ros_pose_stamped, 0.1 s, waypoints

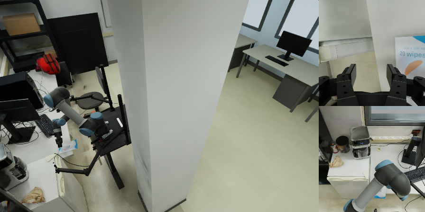R 453 -140 98, 19 71 -67, -20 -64 -74, 45. Camera 105 1412 1740, -38 -64 -67, -86 52 0
pose: {position: {x: 0.4525, y: -0.1399, z: 0.0982}, orientation: {x: -0.905, y: 0.132, z: -0.048, w: 0.401}}
gripper: {position: 0.0447}

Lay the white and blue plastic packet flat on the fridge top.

pose: {position: {x: 0.3345, y: -0.2316, z: 0.0578}, orientation: {x: -0.854, y: 0.107, z: -0.051, w: 0.507}}
gripper: {position: 0.0450}
